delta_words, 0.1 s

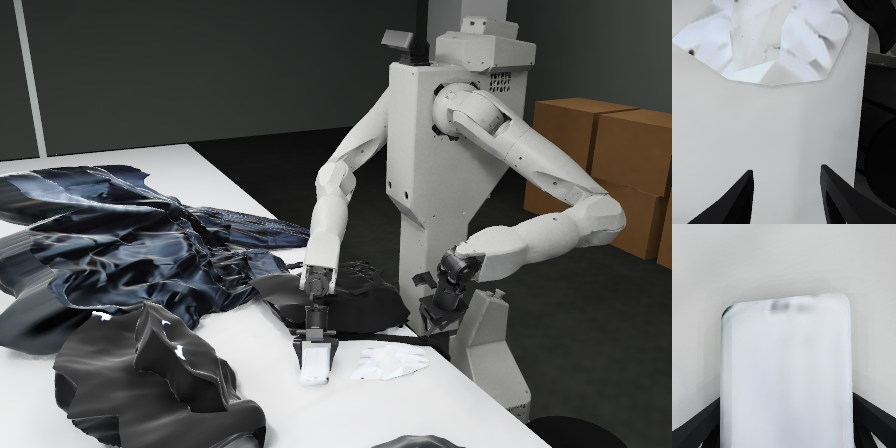R -53 908 1400, -1 90 -44, -100 0 3, 73. L 240 760 1334, -17 94 29, 86 0 51, 42. Camera 927, 0 34 94, 100 0 0

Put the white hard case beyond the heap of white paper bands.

R up 2 near 1 tipaway 0 close 40 L right 0 tipaway 0 open 2
